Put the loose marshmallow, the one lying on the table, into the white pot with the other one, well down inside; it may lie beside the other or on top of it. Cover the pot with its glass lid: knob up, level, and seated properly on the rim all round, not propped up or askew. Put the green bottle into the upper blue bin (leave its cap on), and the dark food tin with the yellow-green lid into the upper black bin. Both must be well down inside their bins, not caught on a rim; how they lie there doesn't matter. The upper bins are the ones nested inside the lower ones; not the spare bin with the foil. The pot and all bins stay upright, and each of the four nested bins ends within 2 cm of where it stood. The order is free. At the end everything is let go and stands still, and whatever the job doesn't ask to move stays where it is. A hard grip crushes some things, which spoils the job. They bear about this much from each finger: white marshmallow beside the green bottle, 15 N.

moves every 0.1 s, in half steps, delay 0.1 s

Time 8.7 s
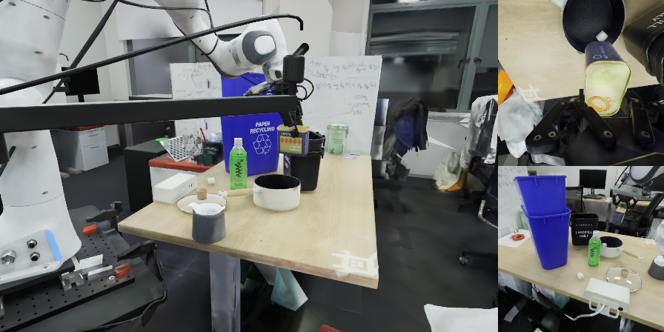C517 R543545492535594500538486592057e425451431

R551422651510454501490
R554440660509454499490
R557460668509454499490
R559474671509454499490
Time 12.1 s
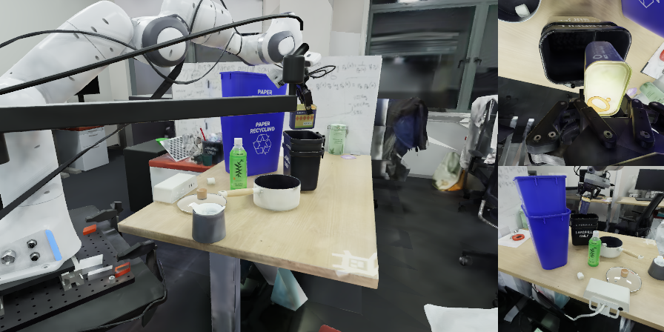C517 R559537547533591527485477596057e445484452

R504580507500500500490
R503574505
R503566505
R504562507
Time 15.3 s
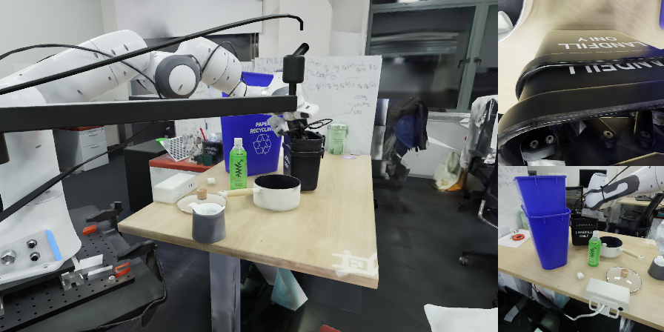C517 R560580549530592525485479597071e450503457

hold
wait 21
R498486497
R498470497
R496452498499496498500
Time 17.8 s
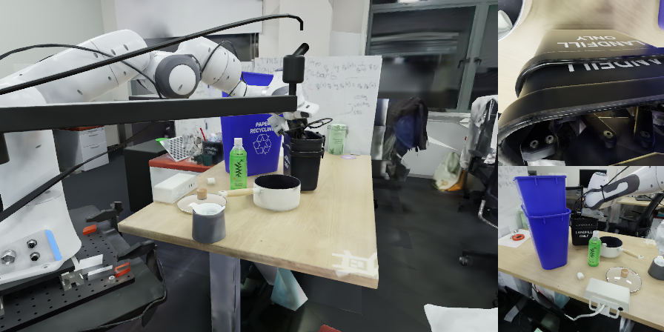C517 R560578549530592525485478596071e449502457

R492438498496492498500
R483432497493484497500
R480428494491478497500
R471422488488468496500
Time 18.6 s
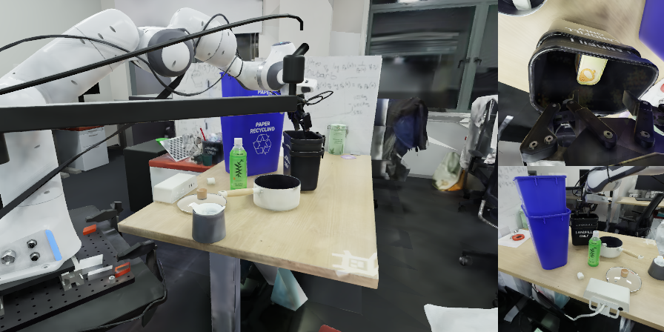C517 R555557549529592528460485590077e446487453

R425444451469424482500
R416466448465420480500
R412480445466418477500
R412490445466418474500
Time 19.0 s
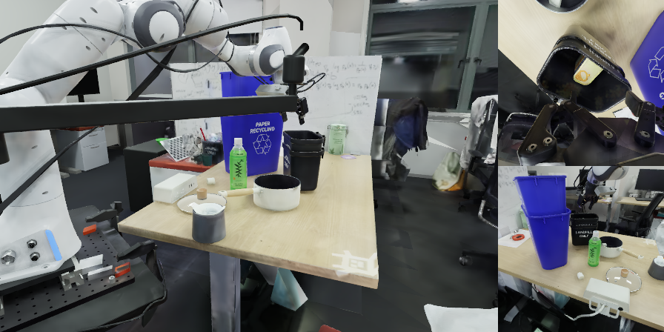C517 R545548545526593525428501569080e441473447

R415494446468418473500
R416496445467418471500
R419494445469418470500
R420490447470416472500
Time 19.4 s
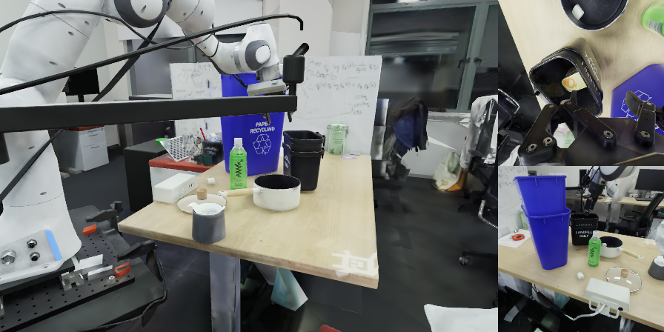C517 R531548539526594520407519532080e434462440

R421488449471416471500
R424484449471416471500
R426484453471418471500
R428482456471418471500
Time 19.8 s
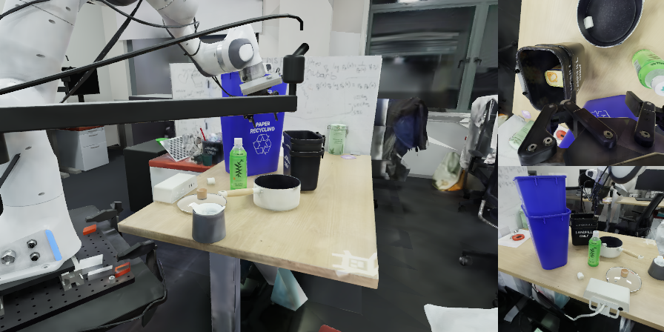C517 R518548533529594518406531485080e426453435

R429480460469418470500
R431480471465418472500
R433478482463420472500
R437478498458420475500
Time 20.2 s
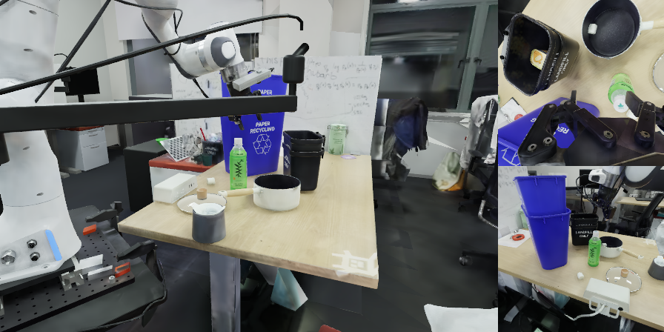C517 R505548528532594513426534442080e417447431

R439478509453422476500
R445480519450426478500
R450482526450428478500
R464490528454438480500
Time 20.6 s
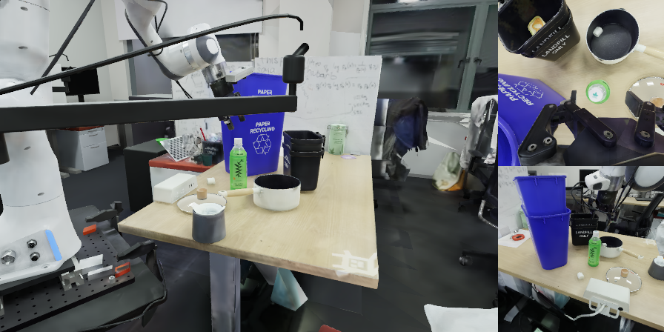C517 R493548527538592504460521411080e411444431

R476498530459444481500
R500514526471460485500
R519530526482470490500
R531532525492484495500
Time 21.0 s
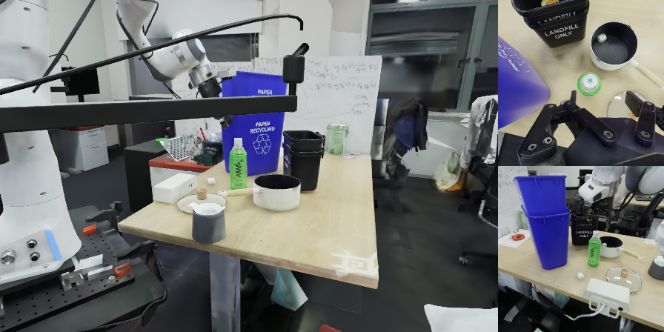C517 R486550529546589496487502401080e409444433

R538530525499492498500
R535516528
R531502532
R528494536506498498500
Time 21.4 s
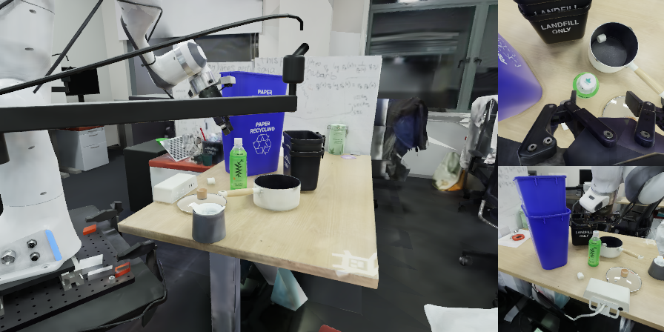C517 R487555527547588493491497400080e411446434

R527490537508498497500
R527490537508500497500
R523492535506500498500
R517496530
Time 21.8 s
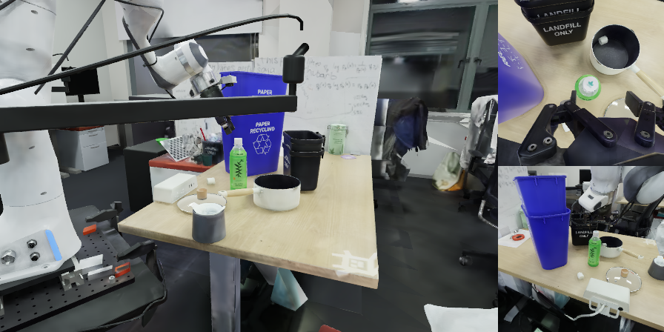C517 R489554529548588494492498400080e412446435

R510500520
R504502509
hold
R498498497
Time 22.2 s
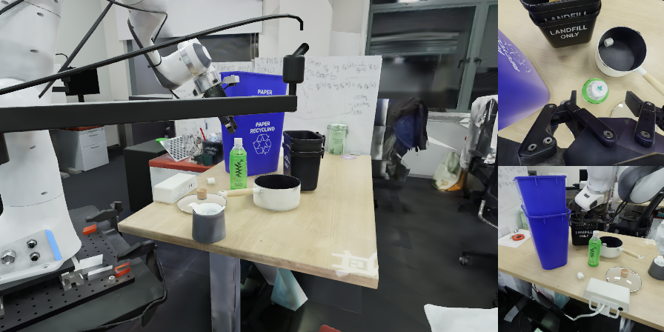C517 R491554532547588496492500400080e415448436

R497496495
R497496495
R497496495
R497496495
R497496495
R497496495
R498496494
R498496494
R497496495
R497498495
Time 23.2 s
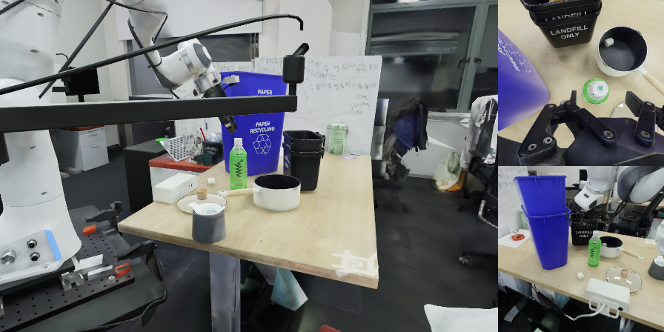C517 R491554532548588496492500400080e415448436

R496500493
R497502495
R498502497
hold
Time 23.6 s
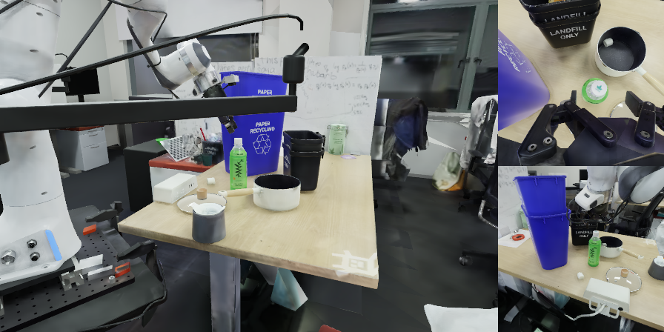C517 R490554532548588496492500400080e414447436

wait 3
R506512498
R509524496
R517538496
R522550500
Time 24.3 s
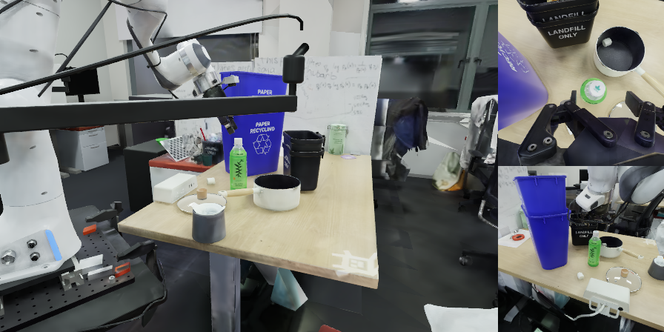C517 R491555531548587495491499400080e414447436

R522552507
R520550513
R515540516
R514530517
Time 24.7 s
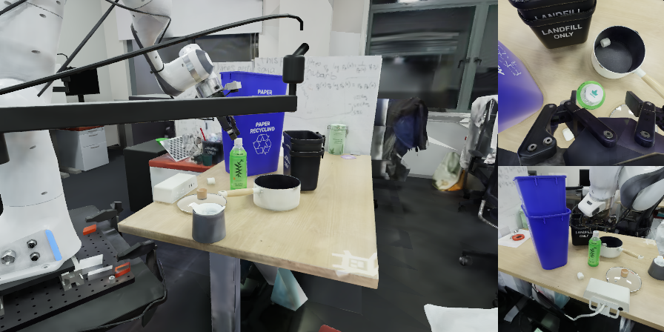C517 R493560529548587494491498400080e417449437

R510522520
R509516521
R509512521504498502460
R509512521504498502460
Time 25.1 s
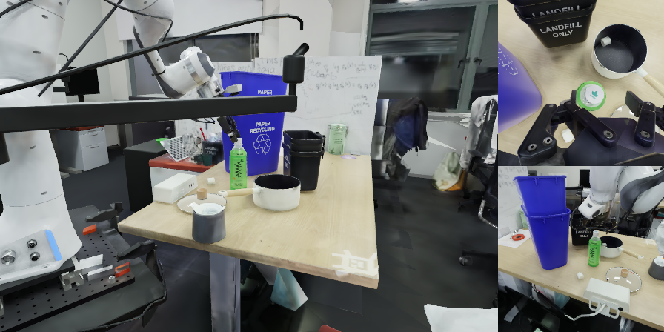C517 R494562528548587494491498400078e418449437

R509512521504498502460
R509512518504498502460
R507510514503498501460
R505506508500500500460
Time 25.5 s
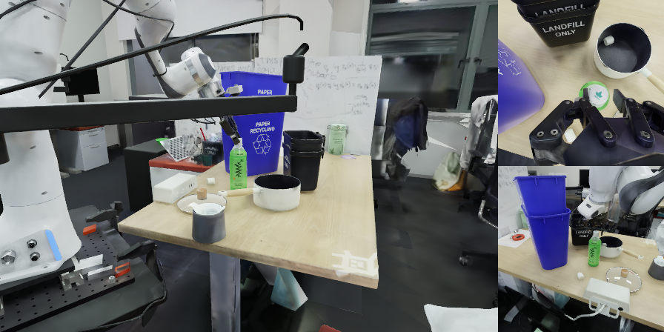C517 R494563530548588496492500400040e419450438

R502502503500500500466
R500500500500500500471
R498500497500500500471
R498500497500500500471
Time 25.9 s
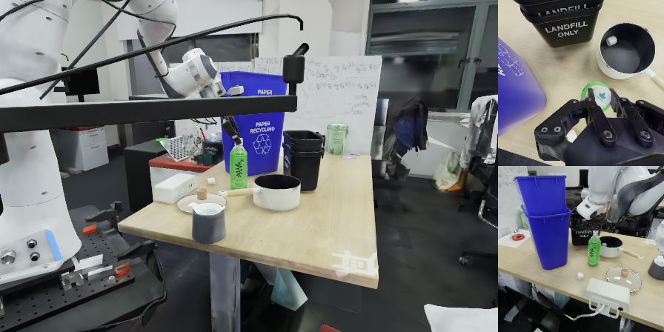C517 R495563531548588497492501400030e419450438

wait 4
R498482497
R498464497
R498424497501496497490
R498386497504492495490
R497344502502486492490
R499316506501480490490
R499306510497478488490
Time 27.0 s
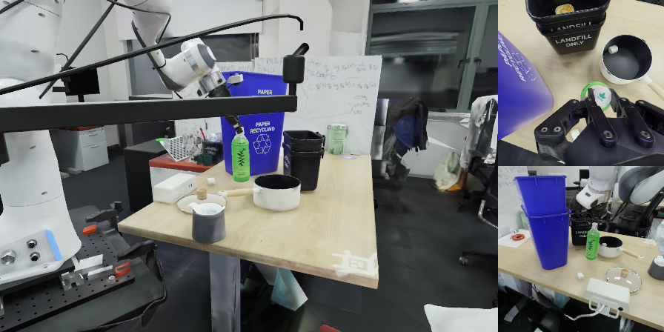C517 R496550534551586501496504400030e415448436

R500306512492476488490
R501312516490476488490
R501318521488476489490
R503322522488476489490
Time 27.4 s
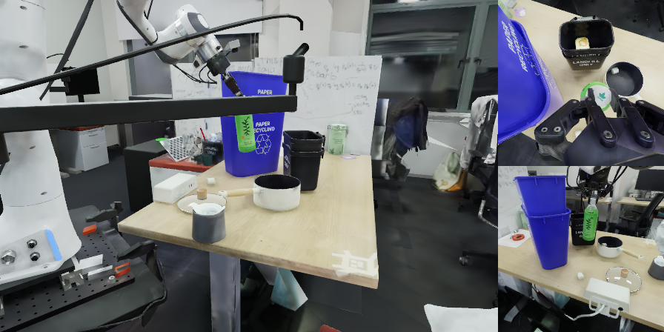C517 R498522538558581507508503400030e406443431

R505324526487476492490
R502326529487476492490
R502326532488476493490
R500328533488474493490
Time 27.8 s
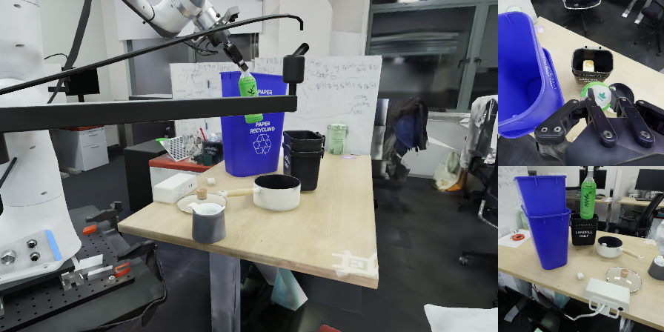C517 R500495543564576511519498402030e402442430

R500328536488474493490
R500332540490472495490
R503334548492472495490
R502346561494470499490
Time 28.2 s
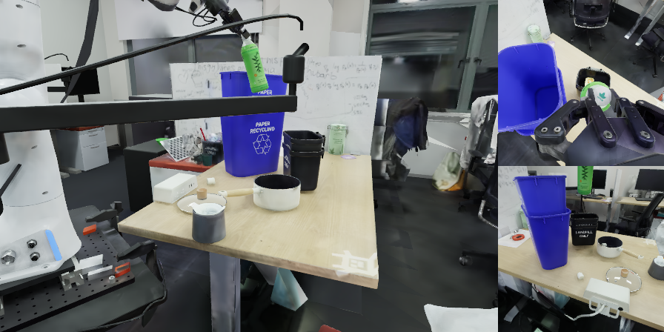C517 R501468547569570516530493405030e402442431

R500356569498468501490
R492390586505466508490
R483418599512466514490
R474462607515464523490
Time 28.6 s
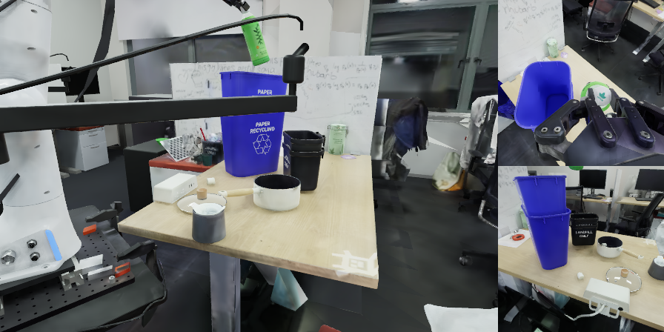C517 R500446556569567527542492410030e407445437

R464494614518462531490
R467514600517464530490
R469520585516468528490
R477514563511474521490
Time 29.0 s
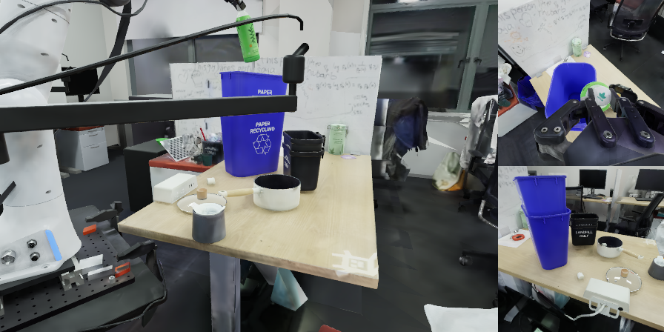C517 R496444571558570542555504417030e413451445

R480504546508480516490
R484496530508484512490
R486492519505488508490
R488492510503488508490
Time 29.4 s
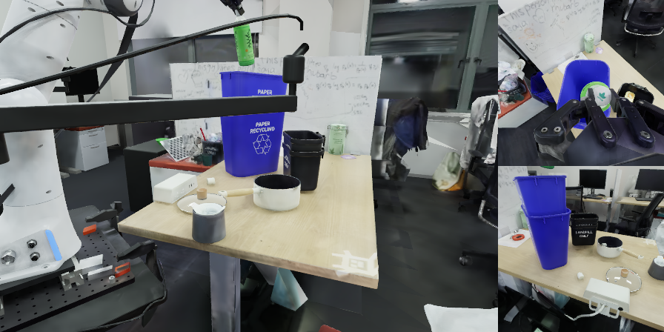C517 R494447577551572547559511420030e416454448

R489490509502490506490
R488492508502490506490
R490494507502490506490
R491498504501492504490
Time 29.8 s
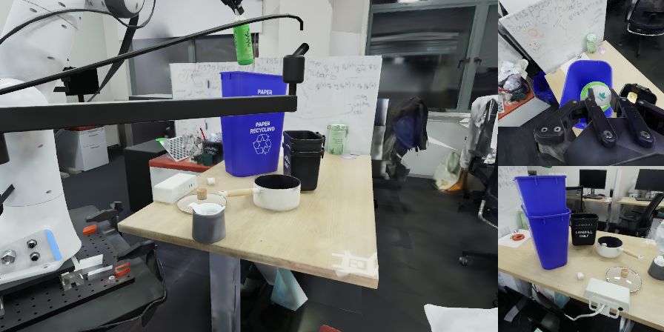C517 R494446578549572549561512421030e417455449

R496498501
hold
R499502496
R499502496
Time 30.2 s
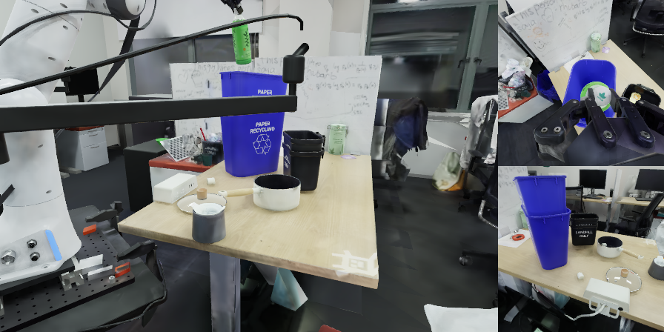C517 R493445579547572551563513423030e417455449

R499502496
R499502496
R499502496
R501502497
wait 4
R501516502498500501490
R503532505497500502490
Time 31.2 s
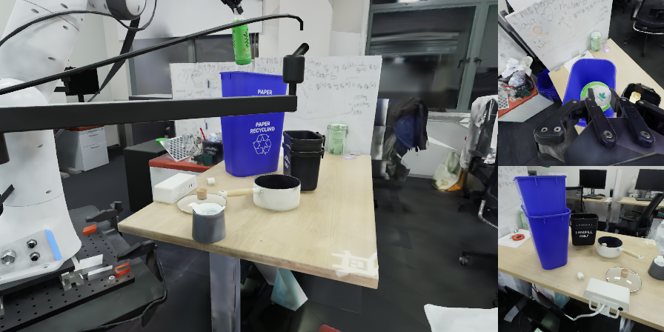C517 R493446578546572551563514423030e417456449

R509564513493500504490
R513590523493500504490
R518616531493502507490
R522632541493502507490
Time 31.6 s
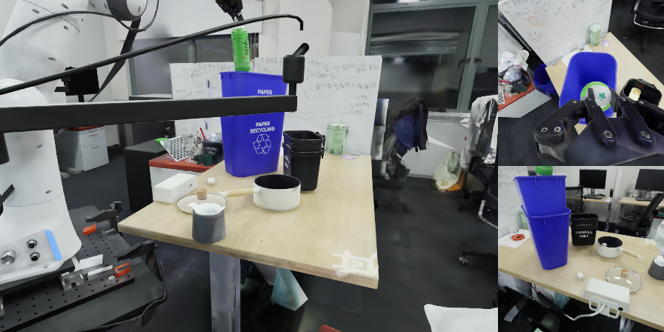C517 R493455579544576547563511423030e418456450

R525640546494504509490
R527642549495504508490
R525640553496504505490
R523638557495504503490
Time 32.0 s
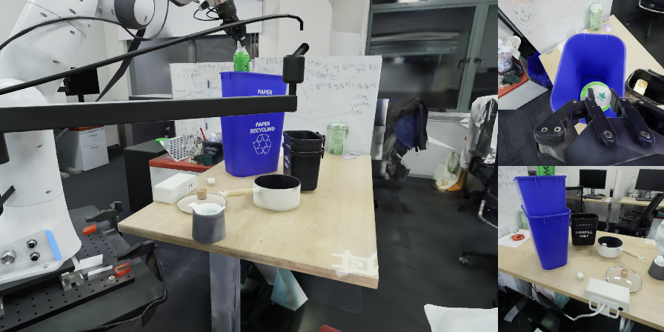C517 R496477584539582542563510423030e422460452

R522636560493506500490
R525634560492506498490
R529628562494506499490
R532622563496506498490
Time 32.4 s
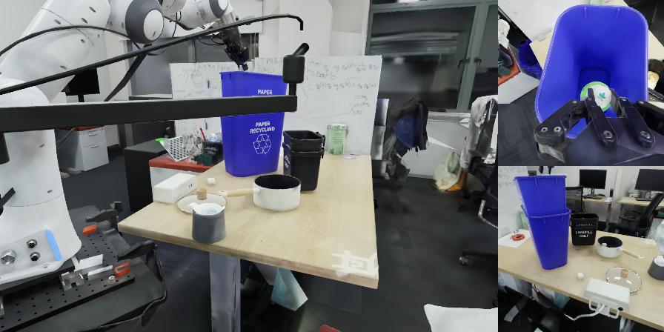C517 R498500589535586536563507422030e426468458

R533606555499506498490
R532592549502506499490
R528566539504504499490
R526546533504502499490
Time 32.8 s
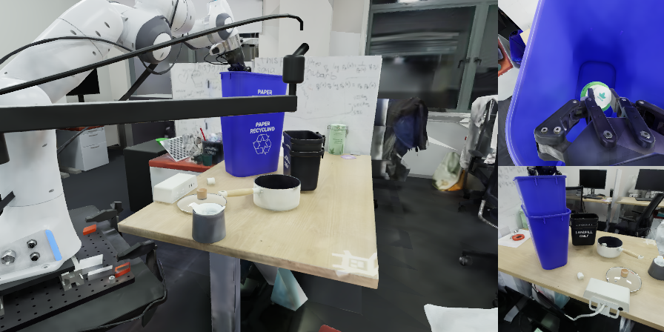C517 R500519594532589533562507422030e428477465

R520528527
R515518526505500497490
R509512525
R506508524505498497490
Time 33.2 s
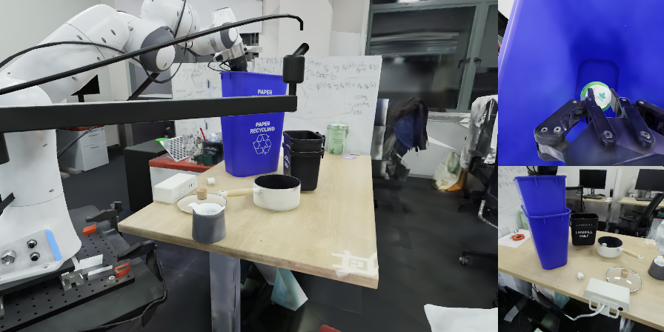C517 R502525594530590532560508421030e430482467

R505502523504498495490
R504498524504498495490
R504496524504498495521
R503496522504498495521
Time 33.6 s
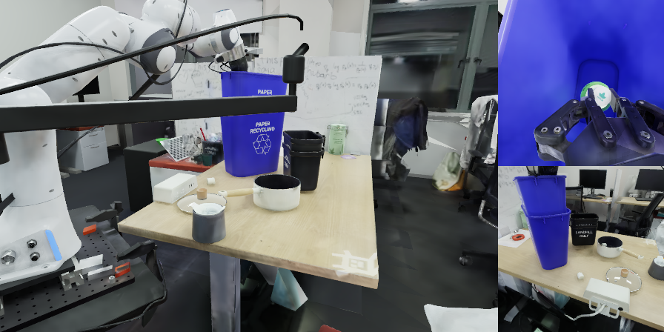C517 R503526595530590532560509421030e430483467

R501498521504498495521
R504500517502498496513
R506500513e503518508
R507500507
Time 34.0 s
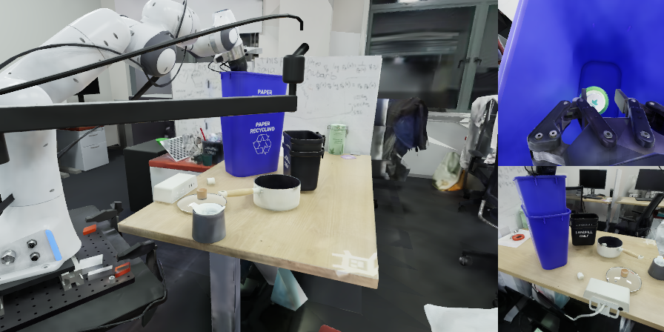C517 R502526597530589534561509422051e430485468

R506500501
hold
R499498496
R498498494
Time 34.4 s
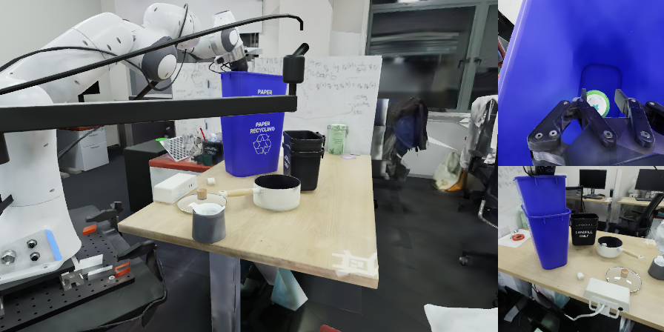C517 R504526598531588535562509422051e430487469

R497498492
R497500492
R498502494
R497502495
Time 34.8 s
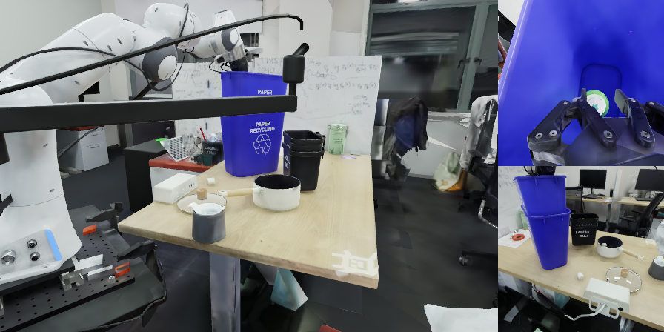C517 R504525598531589535562509422051e430487469

R496502498
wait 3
R496484498501502497500
R493466497501504494500
R488436493503508491500
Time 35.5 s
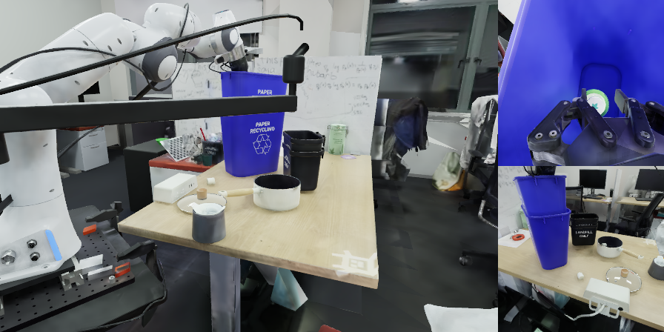C517 R503525598531589534561509422051e430486469

R482410490507512488500
R474384481509524492500
R468368476511532495500
R461368459513546501504
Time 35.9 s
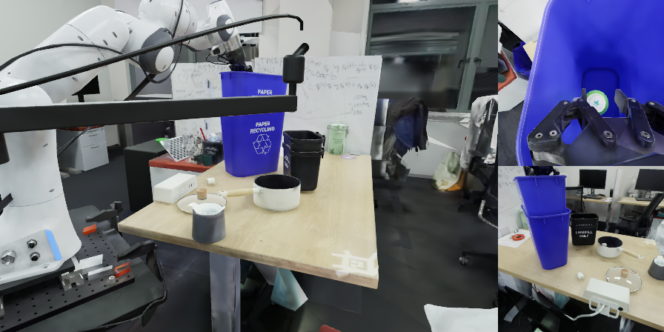C517 R501513597536586536556511418051e428481467

R454372444512558507500
R448386431512566511500
R444398425513572513500
R435430416517576515500
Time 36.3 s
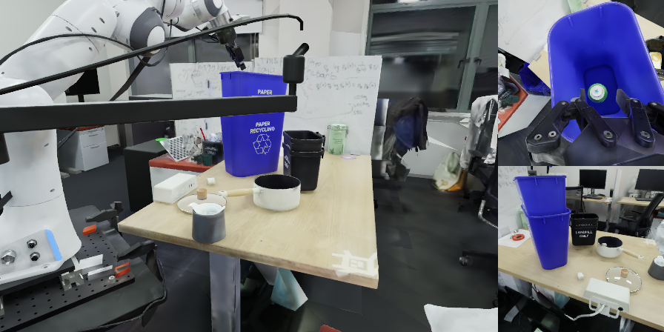C517 R494494591541585531530520407055e422471464

R428458411519578519500
R423496404522578519500
R422524395525578520500
R426548391526578519500
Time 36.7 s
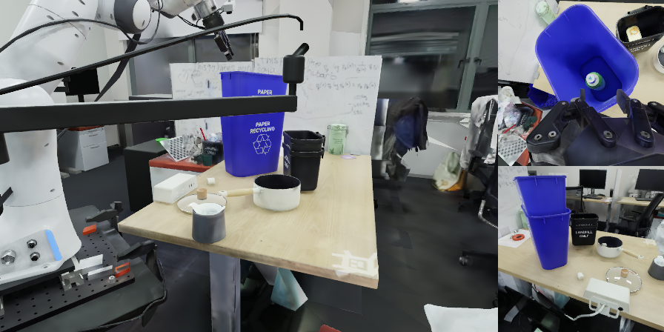C517 R483487583544586524491531405055e416460456

R431560390530578516500
R437572393531580515500
R442578397533580517500
R454590408533578517500
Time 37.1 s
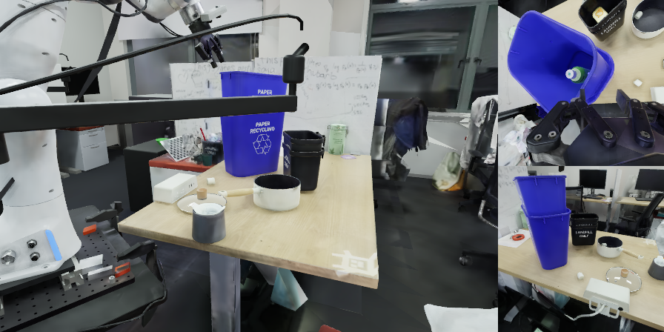C517 R472495571545588517453540421055e408449445

R466596419534578519500
R479602430534578519500
R483604442534576519500
R486604449535576520500
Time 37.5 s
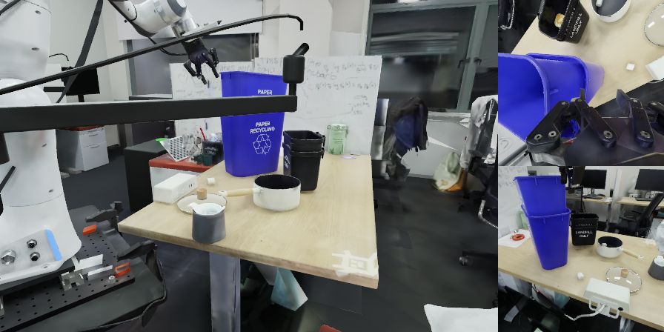C517 R467511560544589511423543453055e402445438

R485604455535576520500
R487602458535576520500
R485600459534576519500
R486600464534576519500
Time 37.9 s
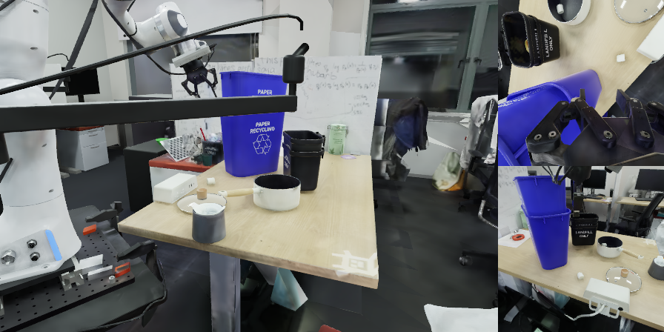C517 R465529554539592507409540492055e402444437

R486600468532578520500
R491604479529578522500
R496610491524576525500
R501616504520576527500
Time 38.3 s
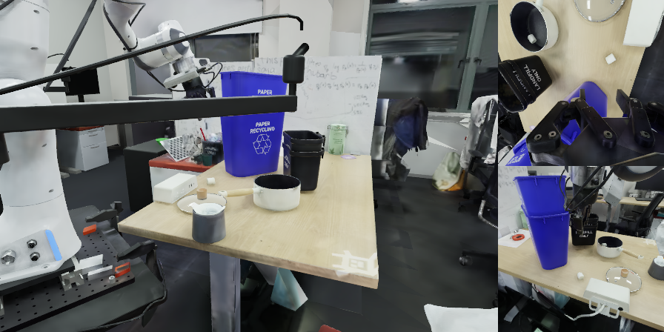C517 R463546547534594504411531533055e404445438

R505622516517574530500
R508626523515574531500
R512626533514574532500
R515626538514574532500
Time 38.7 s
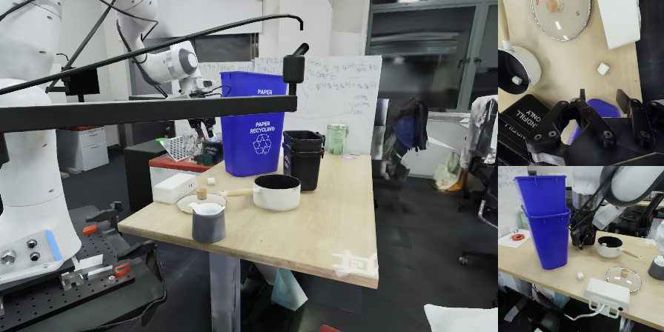C517 R462564544521598498427517566055e411450444

R517628541514572532500
R519624540513564527500e552574569
R518622538513556523500e544574564
R517606537510540515500
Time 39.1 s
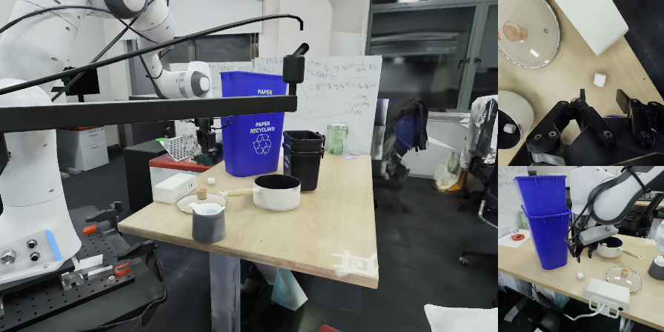C517 R463584545506600497452506588055e419458452

R513590535508528509500
R512564533508518505500
R512544530506510501500
R514520529506506501500
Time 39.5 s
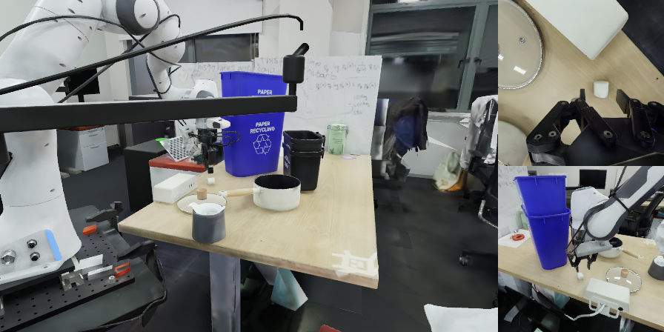C517 R463598546500600497464502593055e424465457

R515506526506504498500
R515498526506504498500
R514498522506504498500
R514498522504504499500
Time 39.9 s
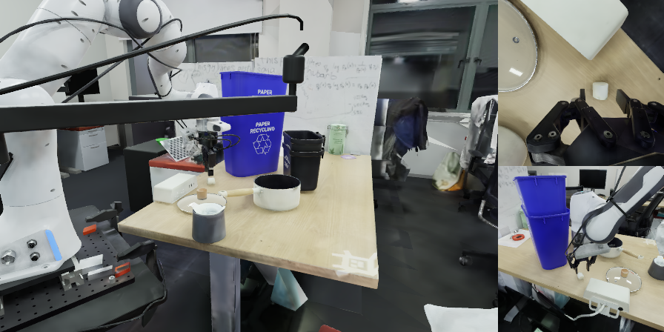C517 R463600547500600498465502594055e424467459

R513498520
R512500518
R506502513
R503504508
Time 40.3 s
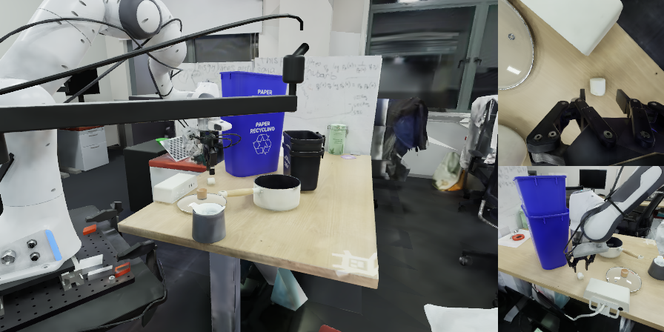C517 R464599549500600499467501594055e424467459

R501504502
hold
hold
hold
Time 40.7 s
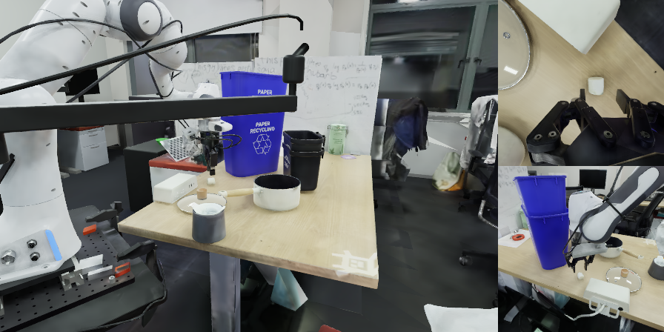C517 R465600550500600500468500595055e424468460

hold
hold
hold
hold
hold
